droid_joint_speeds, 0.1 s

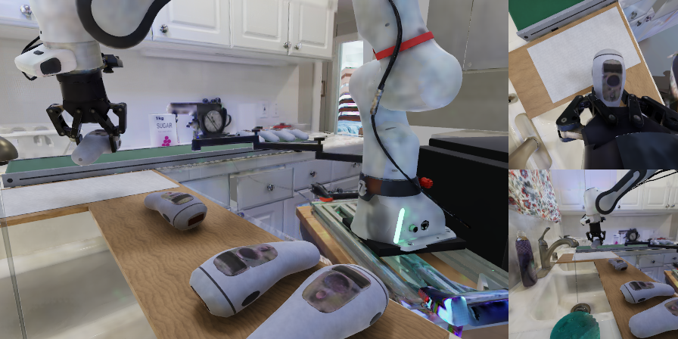R joints 5 17 -8 -107 -20 124 -83, 624 -91 138, 0 -33 -94, -100 -2 1, 60. Camera 400 591 237, -16 -96 -22, -99 17 0

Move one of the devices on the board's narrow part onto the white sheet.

[-0.22, 0.20, 0.03, 0.28, 0.10, 0.11, -0.67, 0.77]
